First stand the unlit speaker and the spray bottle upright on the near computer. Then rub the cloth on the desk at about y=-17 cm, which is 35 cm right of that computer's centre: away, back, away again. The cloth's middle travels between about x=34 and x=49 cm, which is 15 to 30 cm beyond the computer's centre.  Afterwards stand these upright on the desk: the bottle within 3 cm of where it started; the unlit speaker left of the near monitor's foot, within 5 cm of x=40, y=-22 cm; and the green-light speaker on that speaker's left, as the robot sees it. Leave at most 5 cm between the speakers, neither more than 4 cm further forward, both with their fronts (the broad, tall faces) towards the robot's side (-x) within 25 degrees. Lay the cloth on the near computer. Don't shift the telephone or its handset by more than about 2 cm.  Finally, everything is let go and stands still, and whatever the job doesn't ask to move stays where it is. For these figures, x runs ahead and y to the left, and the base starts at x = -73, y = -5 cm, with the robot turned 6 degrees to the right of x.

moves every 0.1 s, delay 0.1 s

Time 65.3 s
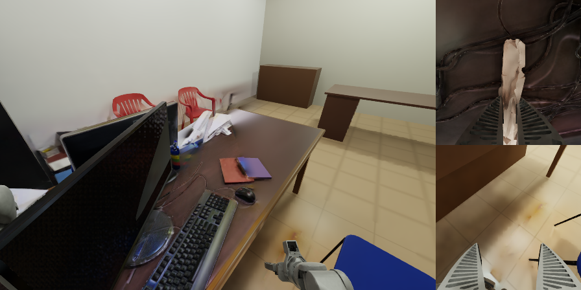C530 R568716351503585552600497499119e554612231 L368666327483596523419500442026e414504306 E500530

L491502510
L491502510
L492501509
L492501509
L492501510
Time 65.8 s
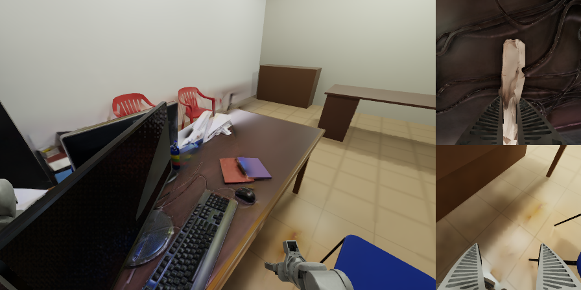C530 R568716351503585552600497499119e554612231 L363666332483596523419500442026e413506307 E500530

L491502510
L491502510
L492502508
L492501508
L491501509
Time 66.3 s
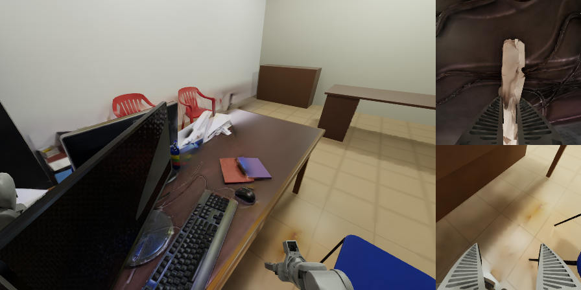C530 R568716351503585552600497499119e554612231 L359666337483596523419500442026e413509308 E500530

L490502510
L491502510
L492502508
L500502499
L508502492
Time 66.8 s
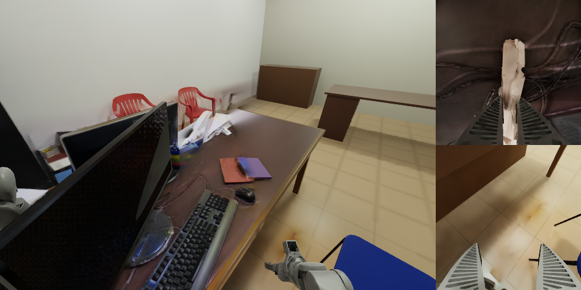C530 R568716351503585552600497499119e554612231 L354666342483596523419500442026e412512308 E500530

L512501489
L512500488
L510500490
L509500490
L509500490
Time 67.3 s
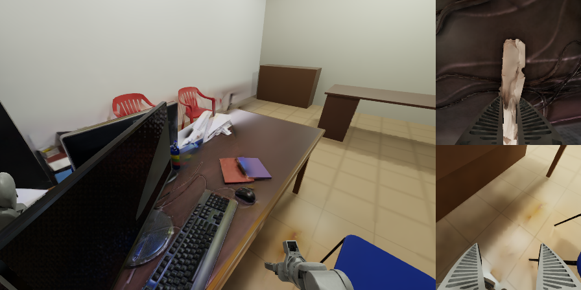C530 R568716351503585552600497499119e554612231 L359666337483596523419500442026e413509308 E500530

L510500489
L510500489
L509500490
L509500491
L509500490
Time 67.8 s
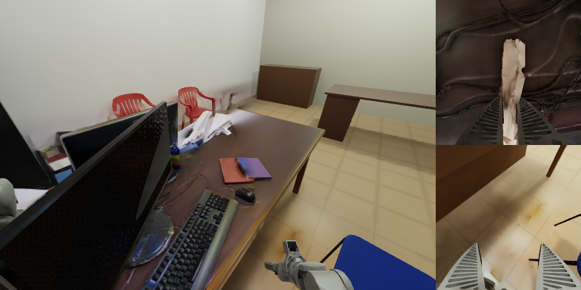C530 R568716351503585552600497499119e554612231 L364666332484596523419500441026e413506307 E500530

L510500490
L510500490
L508500491
L508500491
L509500490
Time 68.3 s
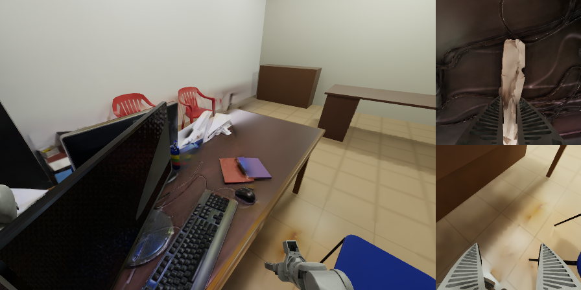C530 R568716351503585552600497499119e554612231 L369666327483596523419500441026e414504306 E500530

L510500489
L510500489
L509500491
L509500491
L509500490
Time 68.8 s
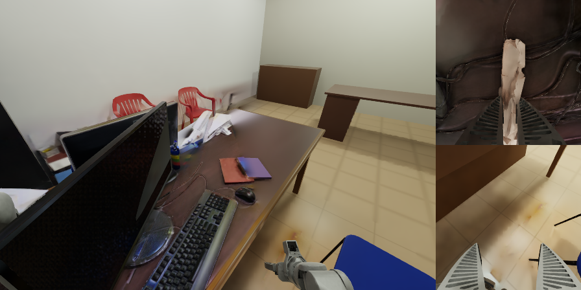C530 R568716351503585552600497499119e554612231 L374666323483596523419500441026e414503306 E500530

L510500489
L511500489
L509500491
L509500490
L511501489
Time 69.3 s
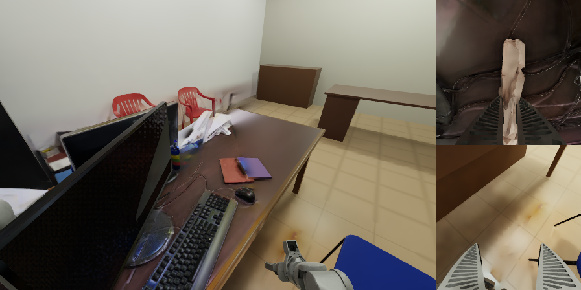C530 R568716351503585552600497499119e554612231 L379666318483596524419500441026e414502306 E500530

L511501488
L512501488
L511501489
L503501497
L495501504
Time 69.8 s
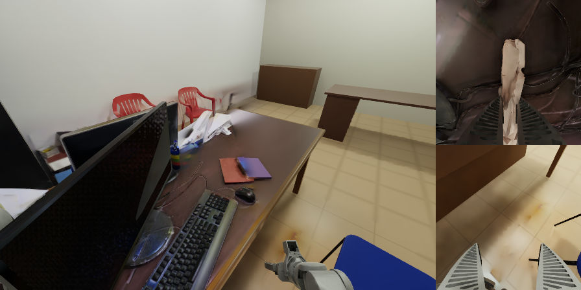C530 R568716351503585552600497499119e554612231 L383666314483596524419500442026e414502306 E500530

L491501509
L489501511
L491500509
L492501508
L490501509
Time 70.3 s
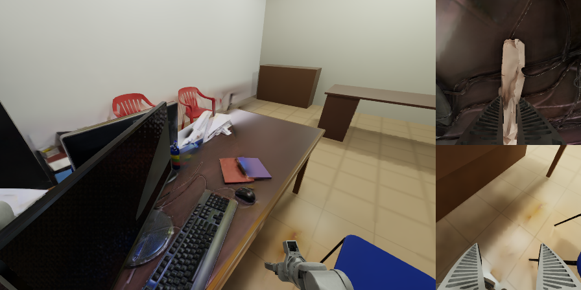C530 R568716351503585552600497499119e554612231 L379666318483596523419500442026e414502306 E500530

L489501510
L490501510
L492501507
L492501508
L491501509
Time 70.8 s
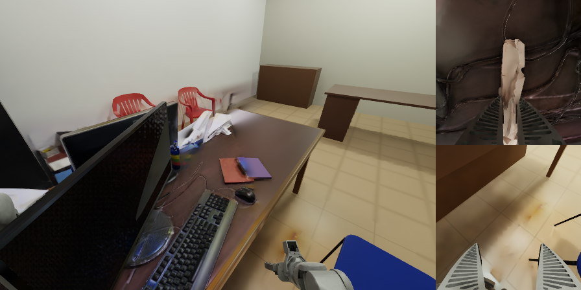C530 R568716351503585552600497499119e554612231 L374666322483596523419500442026e414502306 E500530

L490501510
L491502510
L493502508
L493501508
L492501509
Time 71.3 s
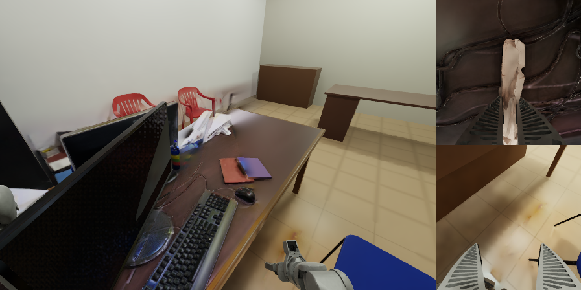C530 R568716351503585552600497499119e554612231 L368666327483596523419500442026e414504307 E500530

L491502510
L491502510
L493502508
L492501509
L491501510
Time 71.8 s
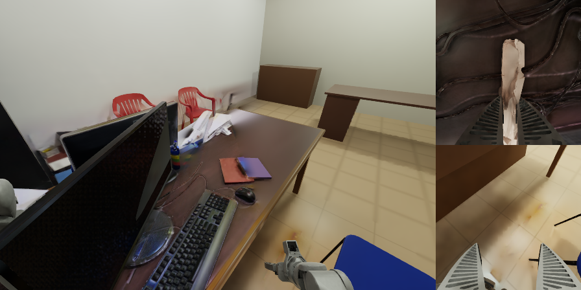C530 R568716351503585552600497499119e554612231 L364666332483596523419500442026e413506307 E500530

L491501510
L491502509
L493502508
L493502508
L493502508
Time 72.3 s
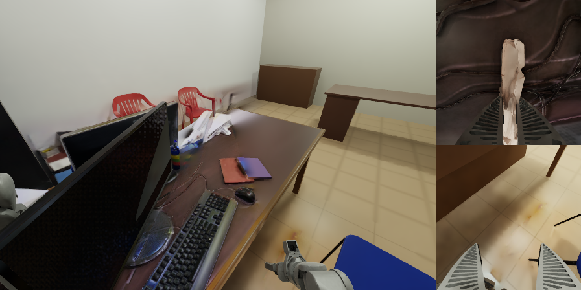C530 R568716351503585552600497499119e554612231 L359666337483596523419500442026e413509308 E500530

L492501508
L493501507
L494502507
L495502506
L497502504
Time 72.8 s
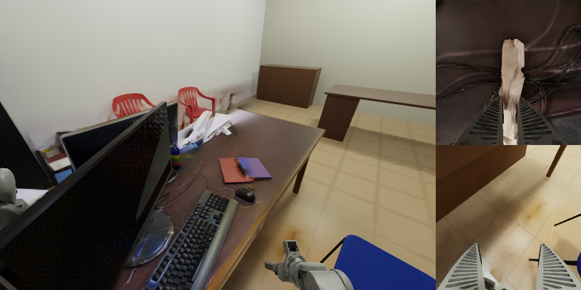C530 R568716351503585552600497499119e554612231 L355666341483596523419500442026e412511308 E500530

L499495501
L501489500
L501485501
L502485502
L501487501
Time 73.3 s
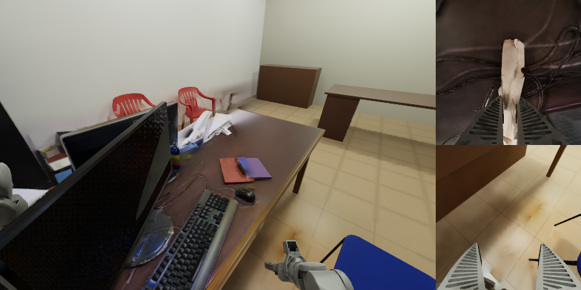C530 R568716351503585552600497499119e554612231 L354662341483596523419500441026e413509308 E500530

L501493501
L502498500
L502500499
hold
hold
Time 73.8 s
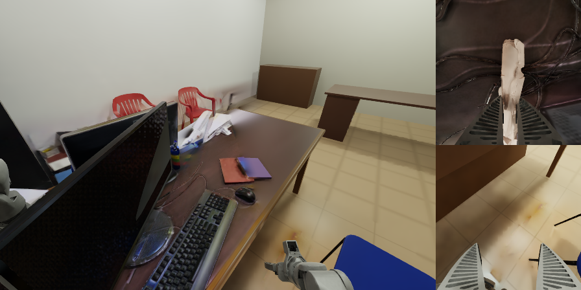C530 R568716351503585552600497499119e554612231 L354659342483596523419500441026e413506307 E500530

hold
L498496499500501500490e501498500
L494485494499506501490e504491499
L491470487498512502490e509482498
L488455479497516502490e514474497
L487440471496517502490e517467494
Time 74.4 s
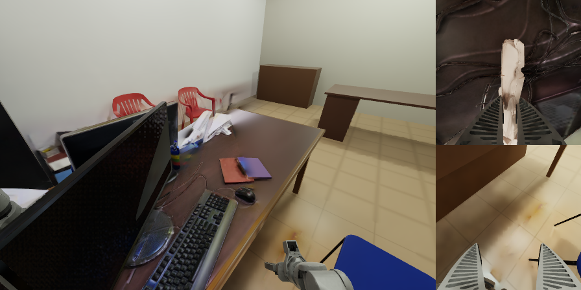C530 R568716351503585552600497499119e554612231 L351654337484596523414498449026e415503306 E500530

L489429460494517501490e520461490
L493420449493515499490e522458485
L499416439493511497490e523457481
L508419436494507496490e523459479
L516426437495504496490e523462477
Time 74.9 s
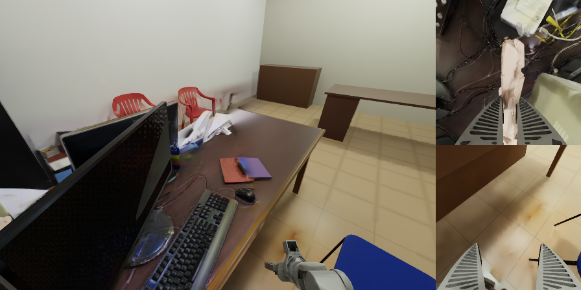C530 R568716351503585552600497499119e554612231 L346614306491599512403494474026e425483300 E500530

L521438445497502495490e521468478
L521454459499500496490e516476482
L514473477500500497490e511486489
L506489493e504494495
L501498500
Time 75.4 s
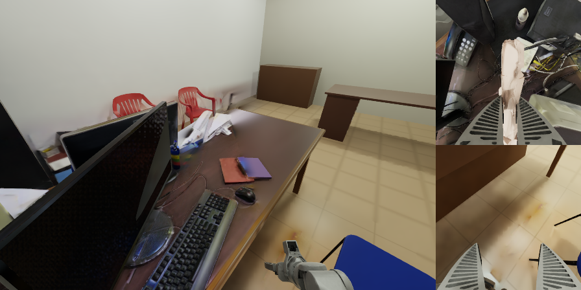C530 R568716351503585552600497499119e554612231 L354591283498600507403500476026e432471291 E500530

hold
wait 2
L498499497501499501490e500498498
L492498486503494503490e498494492
L484496468505486506490e494489484
L481496454507480507490e491484475
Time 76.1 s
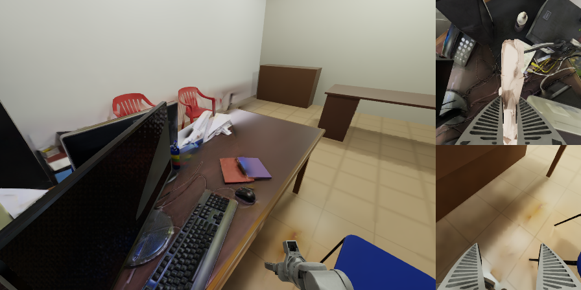C530 R568716351503585552600497499119e554612231 L353590281496600509404499473026e432470289 E500530

L484499440509474508490e489481467
L491504430510470508490e488480460
L502511424511467507490e488480455
L514518422511464506490e489482451
L529527426510463504490e491485449
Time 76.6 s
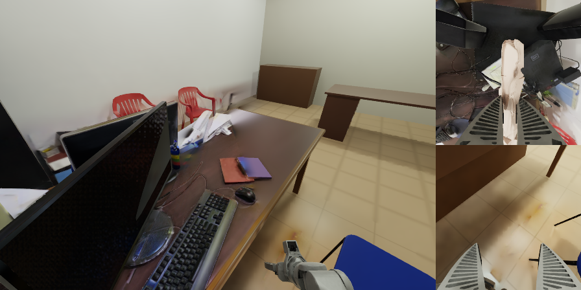C530 R568716351503585552600497499119e554612231 L345590247475596516428492431026e426461272 E500530

L541533435509464501490e492488449
L550536446508466499490e494492451
L554535459507469497490e495495456
L551531474506474496490e497497464
L541525484504480497490e498499472
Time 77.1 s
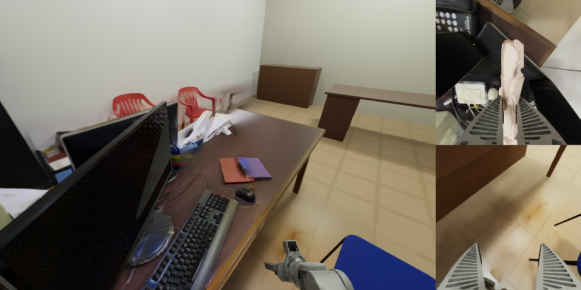C530 R568716351503585552600497499119e554612231 L365604213465593508482502402026e422455248 E500530

L526515492503488498490e498500483
L512507498501495499490e499500493
L503502500
hold
hold
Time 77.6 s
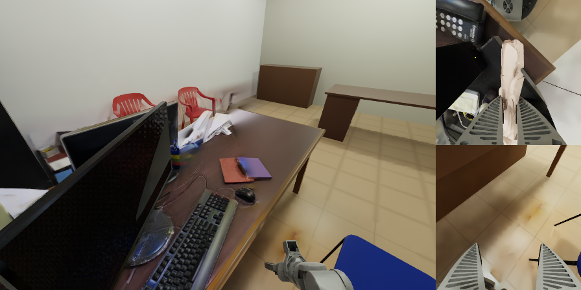C530 R568716351503585552600497499119e554612231 L377611209466594505501506400026e421455241 E500530

hold
hold
L500502499501499499490e495502501
L501508500502497497490e482508506
L502517503504494494490e466517514
L502525504506491492490e454527519
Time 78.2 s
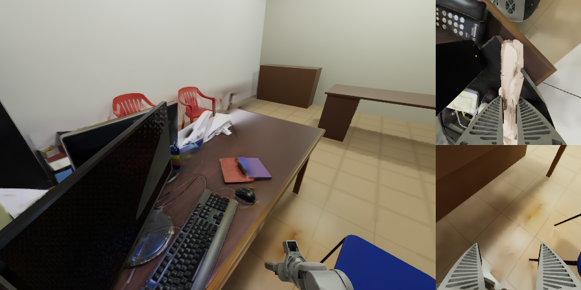C530 R568716351503585552600497499119e554612231 L376613210468594506505509400026e417458243 E500530

L502532504507489492490e448537520
L501536504507487493490e448544519
L500538504506487494490e453548517
L500537502505488495490e461547513
L501531500504490497490e471540507
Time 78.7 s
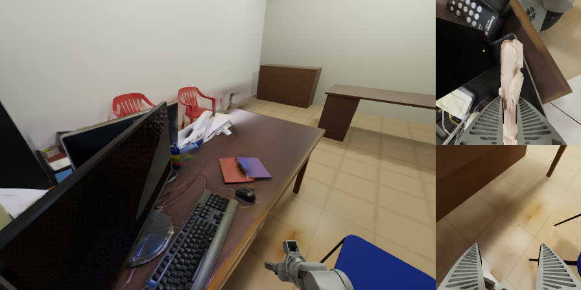C530 R568716351503585552600497499119e554612231 L373628213474596513527520406026e395475251 E500530

L502520499503494498490e482527503
L503509499e492513501
L502503500
hold
hold
